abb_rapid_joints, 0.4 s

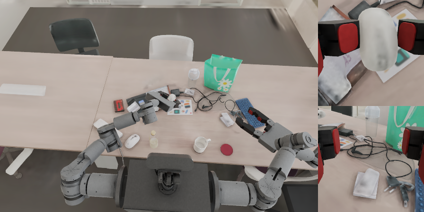R joints -15 50 33 52 -38 -123 48, 550 -522 194, 76 63 -18, 64 -77 4, 106. L joints -143 -102 157 -73 -13 72 -39, 701 -11 144, 62 -32 -72, -55 -83 -11, 28. Camera -147 21 1364, 53 3 -84, 6 -100 0
T_ROB_R: MoveAbsJ [-14.9,50.2,32.6,52.3,-37.6,-122.9,48.2], vmax, fine, tool0;
T_ROB_R: g_MoveTo 106.0;
T_ROB_L: MoveAbsJ [-142.5,-102.2,156.5,-73.4,-13.1,72.3,-39.2], vmax, fine, tool0;
T_ROB_L: g_MoveTo 27.8;

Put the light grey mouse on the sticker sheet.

T_ROB_R: MoveAbsJ [-15.1,50.5,32.8,52.5,-37.5,-122.7,48.0], vmax, fine, tool0;
T_ROB_R: g_MoveTo 105.9;
T_ROB_L: MoveAbsJ [-141.6,-103.3,159.1,-71.1,-14.3,65.4,-34.2], vmax, fine, tool0;
T_ROB_L: g_MoveTo 18.3;
